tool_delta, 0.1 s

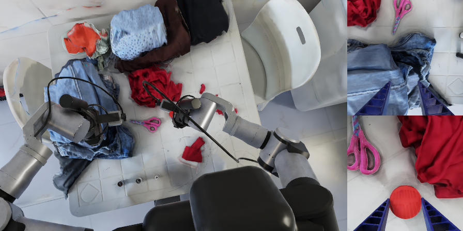R 2 1220 196, -41 90 14, 31 -1 95, 49. L -252 1026 108, 17 98 4, 21 0 -98, 44. Camera 1248, 0 99 15, 100 0 0

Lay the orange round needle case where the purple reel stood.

R496497507501499498490 L500500500500500500501
